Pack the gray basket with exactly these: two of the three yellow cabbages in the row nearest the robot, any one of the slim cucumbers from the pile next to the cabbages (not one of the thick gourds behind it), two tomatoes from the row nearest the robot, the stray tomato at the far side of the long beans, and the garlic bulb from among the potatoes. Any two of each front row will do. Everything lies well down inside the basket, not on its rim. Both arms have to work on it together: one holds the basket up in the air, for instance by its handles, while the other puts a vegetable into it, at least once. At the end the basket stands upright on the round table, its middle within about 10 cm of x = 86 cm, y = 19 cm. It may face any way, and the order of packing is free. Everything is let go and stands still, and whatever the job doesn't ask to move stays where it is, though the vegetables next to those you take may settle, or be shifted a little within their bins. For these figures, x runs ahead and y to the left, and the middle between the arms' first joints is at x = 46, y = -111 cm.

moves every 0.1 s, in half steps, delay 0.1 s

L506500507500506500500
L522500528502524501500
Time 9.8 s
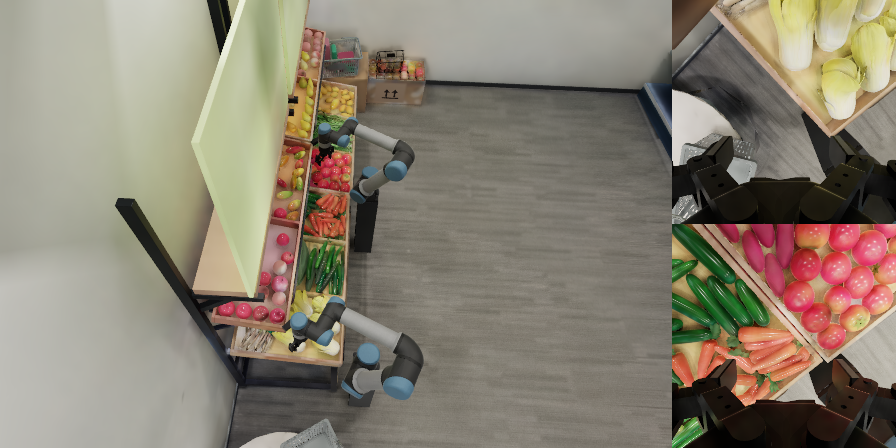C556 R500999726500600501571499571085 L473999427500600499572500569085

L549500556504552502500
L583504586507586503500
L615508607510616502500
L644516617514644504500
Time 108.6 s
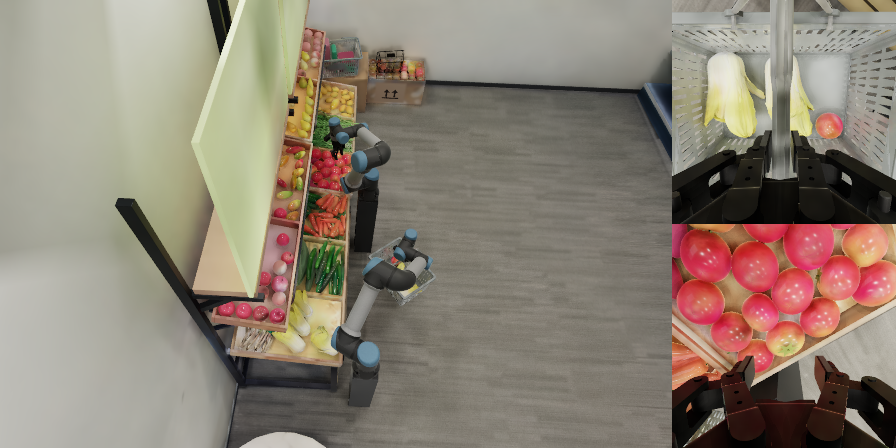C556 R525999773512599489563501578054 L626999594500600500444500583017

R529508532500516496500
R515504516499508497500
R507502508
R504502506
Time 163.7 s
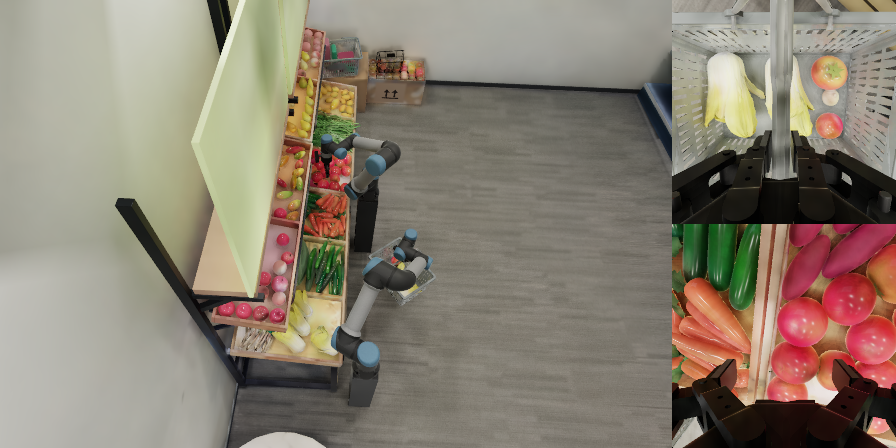C556 R503999744500599489492511599085 L626999594500600500444500583017

R614612708491564476500
R599590660493550481500
R616592648491550482500
R623590629490548484500
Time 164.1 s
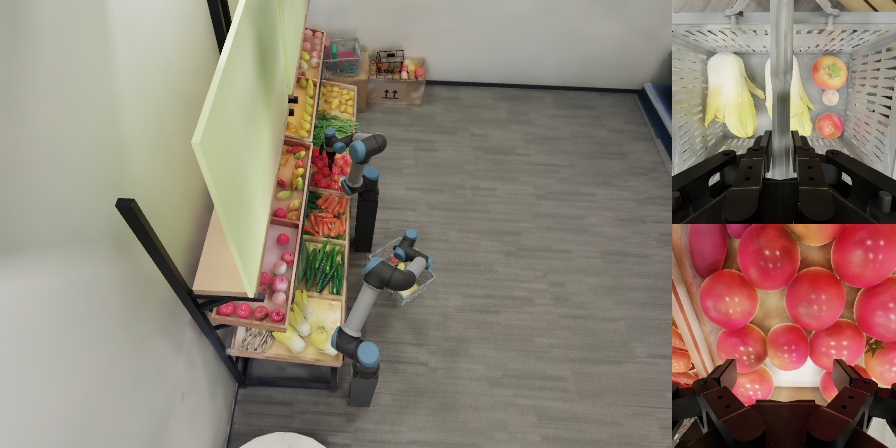C556 R513999768506599485517514598085 L626999594500600500444500583017

R631590617487548485500
R630584599489546486500
R616572577490538489500
R591554552493528492500
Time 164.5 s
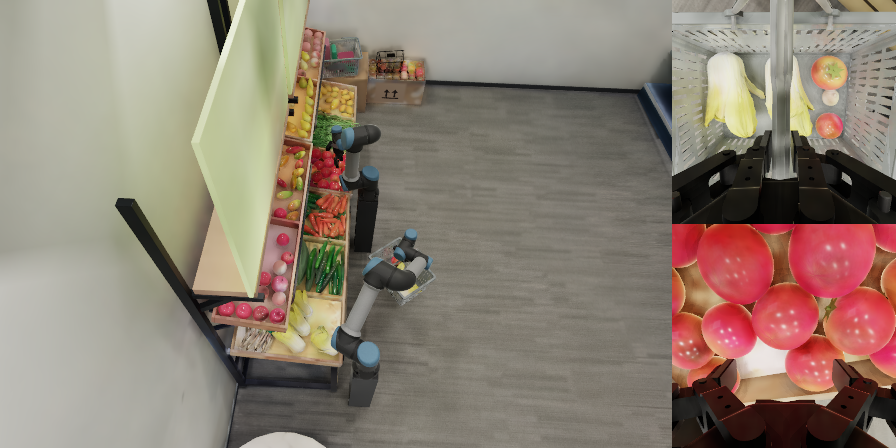C556 R527999782508598479537516592085 L626999594500600500444500583017

R561536531494518495500
R537522515497510496500
R520512505498506499500
R511506501
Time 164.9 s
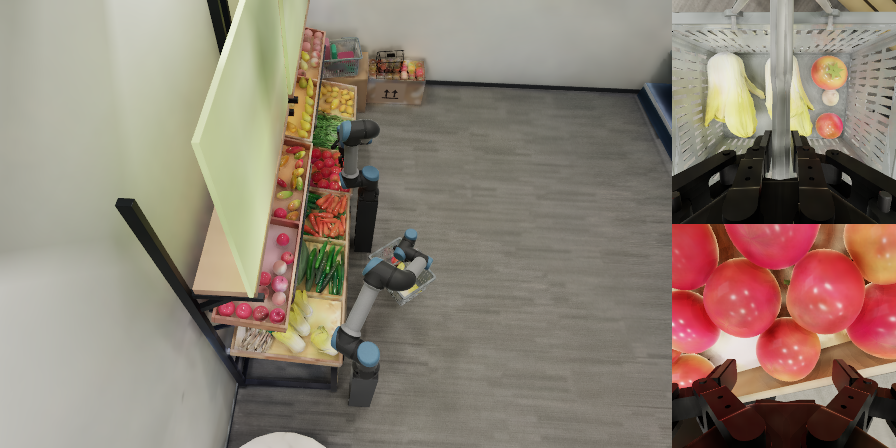C556 R536999787508597476546518587085 L626999594500600500444500583017

R507504499
R505502498
R503502499
hold
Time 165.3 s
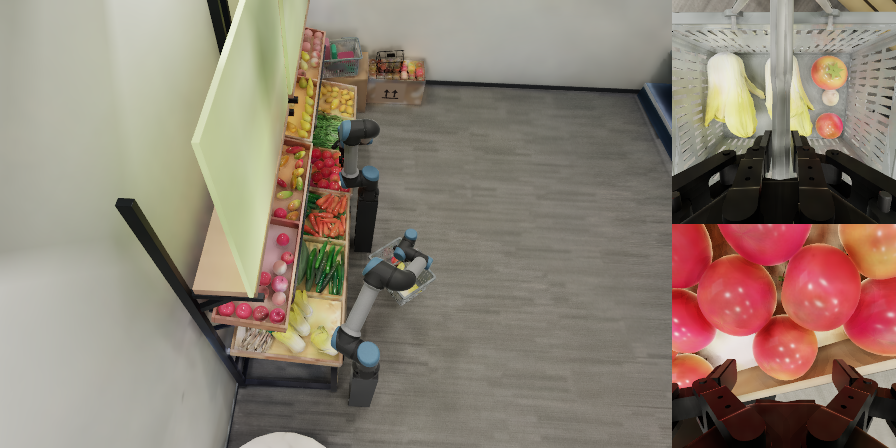C556 R537999788508597476547518587085 L626999594500600500444500583017

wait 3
R499508497
R500516496
R501522494
R503526495
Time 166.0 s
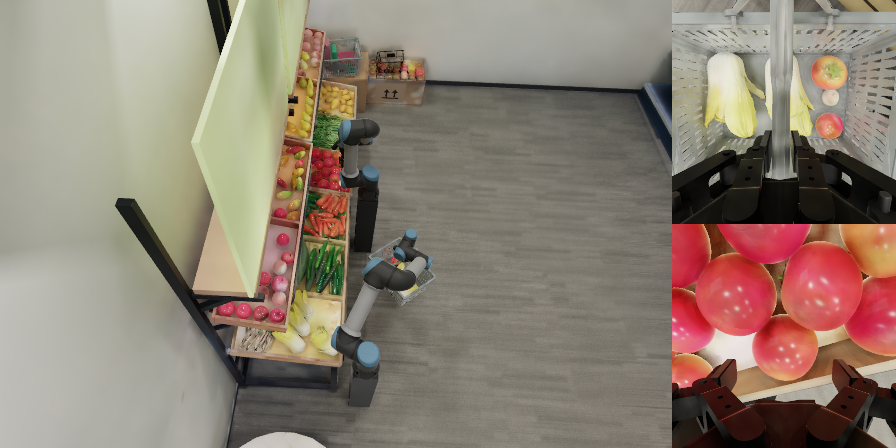C556 R537999787508597476547518587085 L626999594500600500444500583017

R503528495
R503530495501498498500
R503530495
R503530495
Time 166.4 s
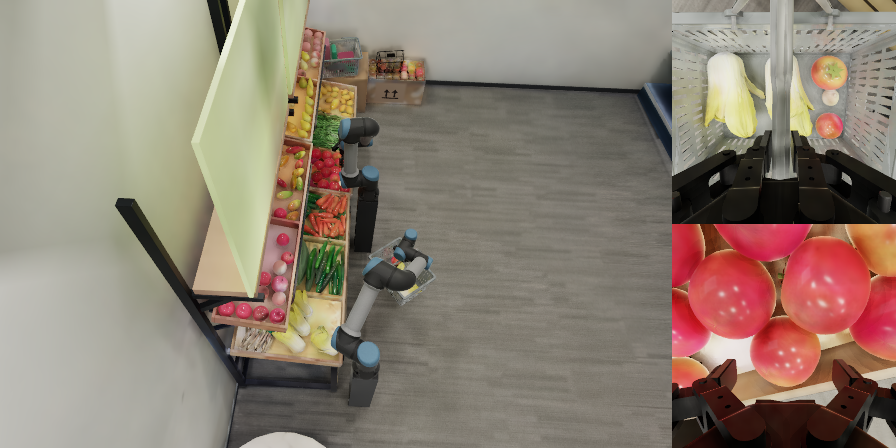C556 R537999787508597476546518587085 L626999594500600500444500583017

R503522495
R501520494
R501520494
R500520496
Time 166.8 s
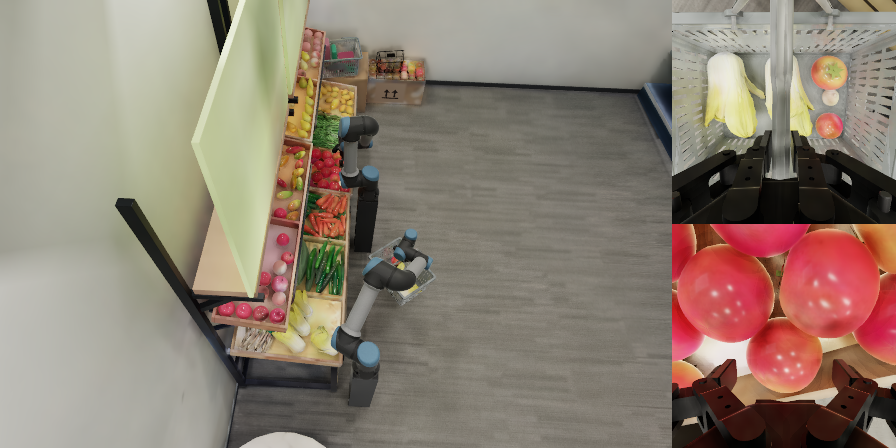C556 R538999786509597476546517587085 L626999594500600500444500583017

R500520496
R500518496
R500516496
R502514496
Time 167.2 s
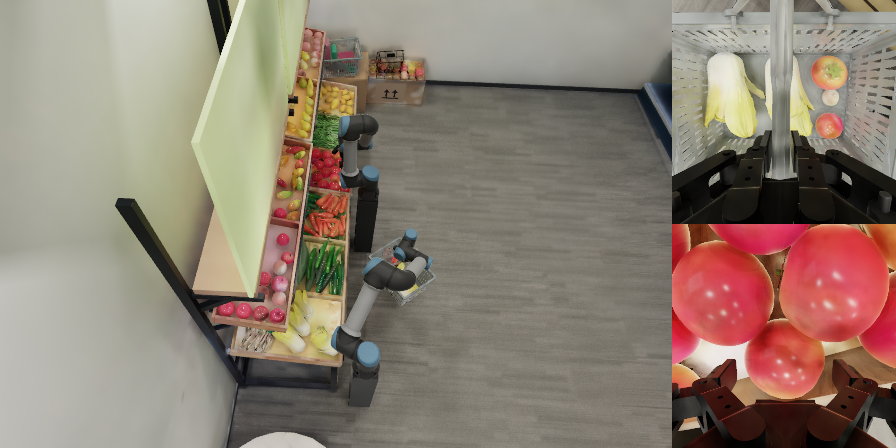C556 R538999785509597476546517587085 L626999594500600500444500583017

R502512496
R501512498
R501512498
R501510498
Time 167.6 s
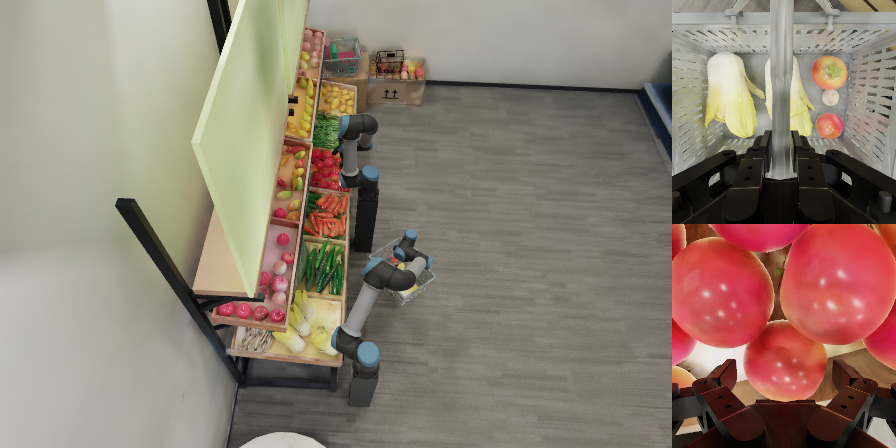C556 R538999785509597476546517587085 L626999594500600500444500583017

R501510498
R501508498
R501508498
R501508498
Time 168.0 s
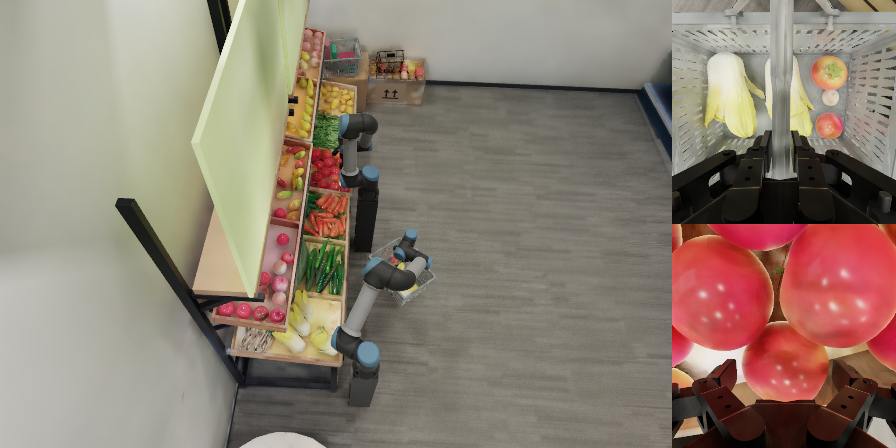C556 R538999785509597476546517587085 L626999594500600500444500583017

R501508498
R501508498
R501508498
R501508498
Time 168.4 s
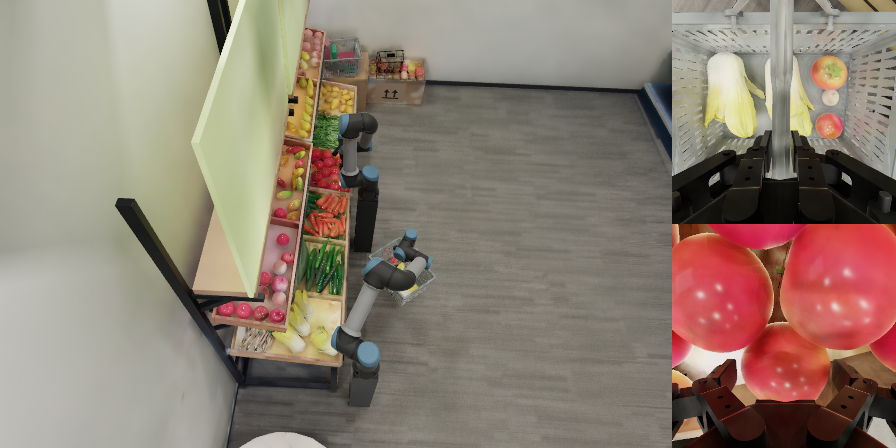C556 R538999785509597476546517587085 L626999594500600500444500583017

R501508498
R503508499
R502506501
R502504501
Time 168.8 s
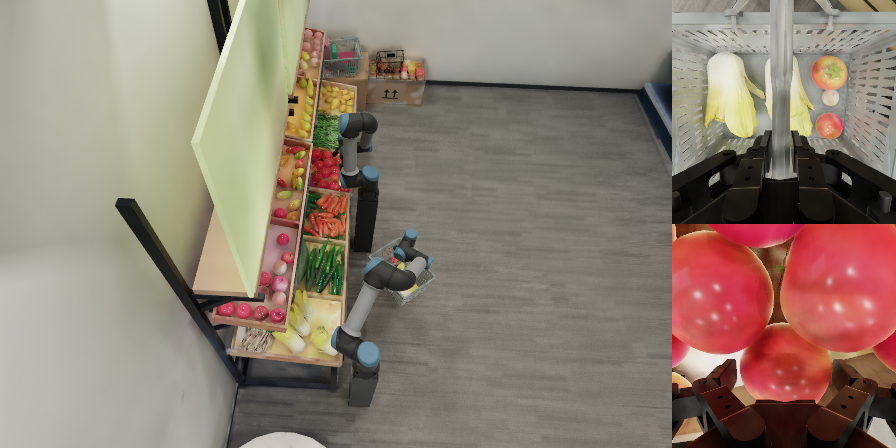C556 R538999784509597476546517587085 L626999594500600500444500583017

hold
hold
hold
R500498500501500498460
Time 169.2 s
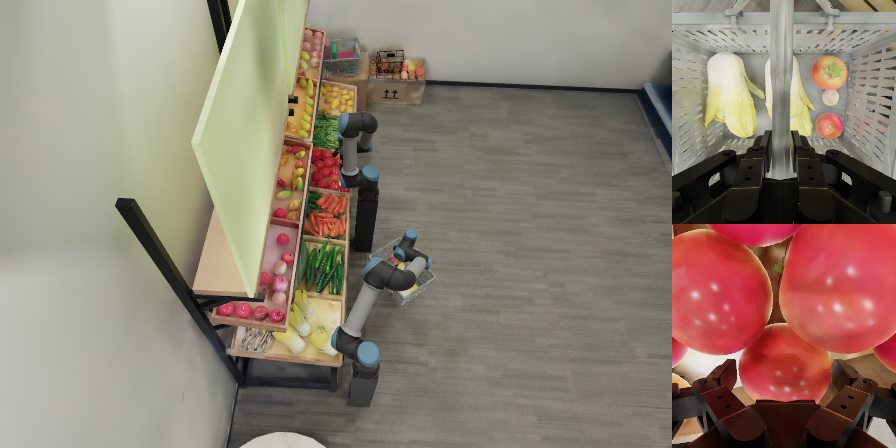C556 R538999784509597476546517587085 L626999594500600500444500583017

R499494502501500498460
R499494502501500498460
R499494502
R496490500502500501460
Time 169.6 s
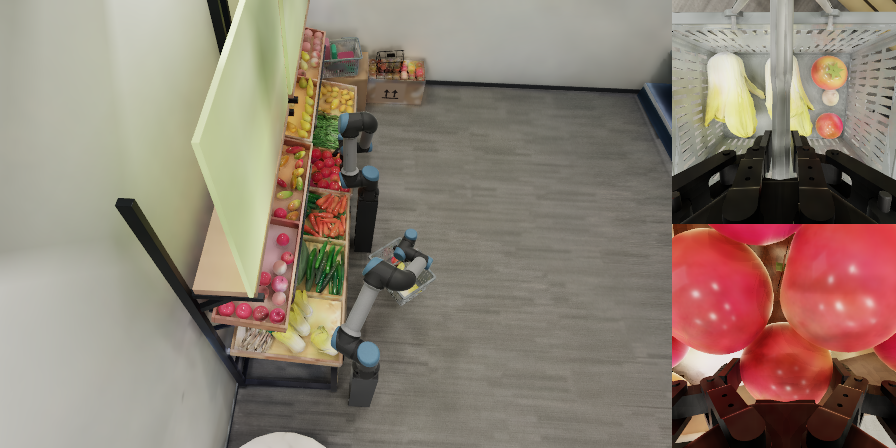C556 R538999784509597476546517587074 L626999594500600500444500583017

R494486499502500501460
R498466499502500501460
R502446496502500501460
R506404492502498501490
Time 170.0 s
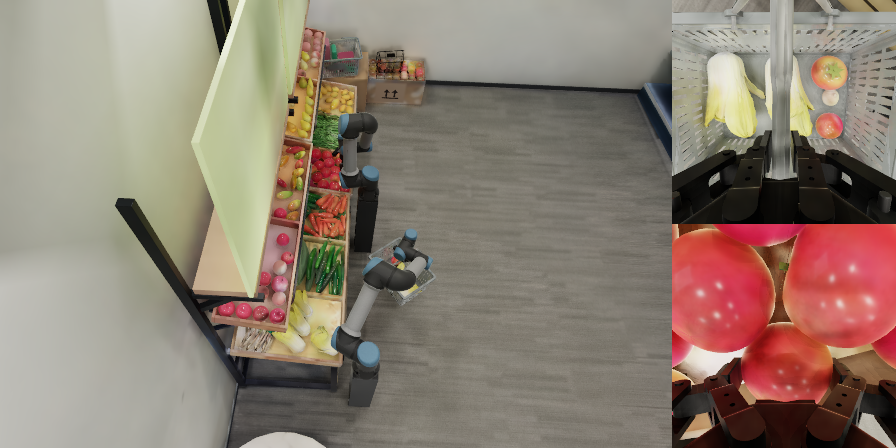C556 R538999784509597477546517587073 L626999594500600500444500583017

R510366489504498500490
R503344466505488503490
R496332443509480504490
R494370446508482506490
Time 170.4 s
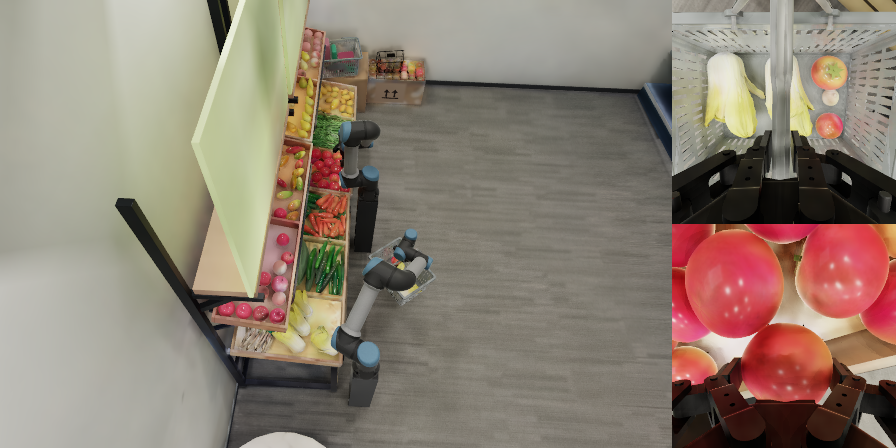C556 R539999782510597478545516588073 L626999594500600500444500583017

R484380422512472508490
R475388402513464510490
R468386381514456513490
R463382363516450514490
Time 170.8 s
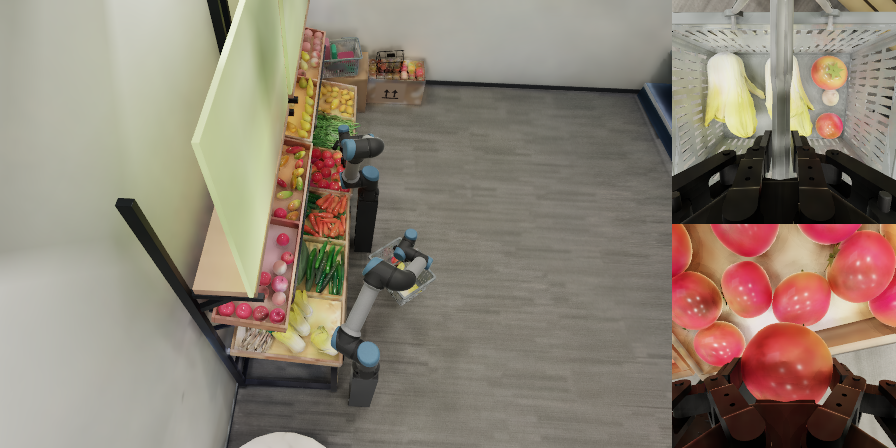C556 R537999773509598483534513593073 L626999594500600500444500583017

R470410391512460512490
R468410385512458512490
R466408380512456512490
R463396368514452513490
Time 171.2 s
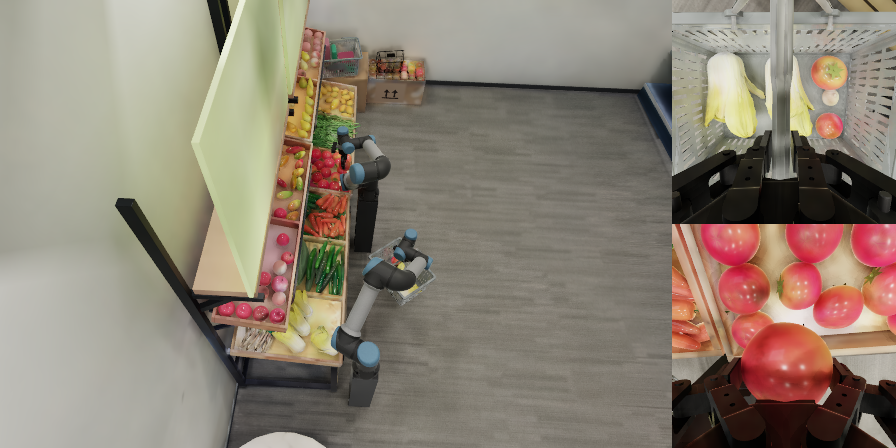C556 R533999759506599490516509598073 L626999594500600500444500583017

R459386357516448514490
R469410388512458512490
R469406384514458513490
R468402381514456513490
